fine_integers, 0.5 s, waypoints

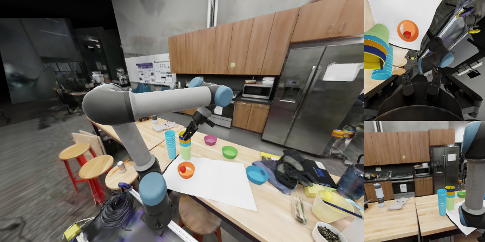R 264 -20 311, -53 41 -75, -80 -54 26, 55. Camera -202 -306 678, 75 49 -44, 52 -85 -5
26427,-1985,31077,-24569,14536,10802,5473

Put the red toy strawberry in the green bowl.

27722,-340,12435,-24371,20012,2948,5483
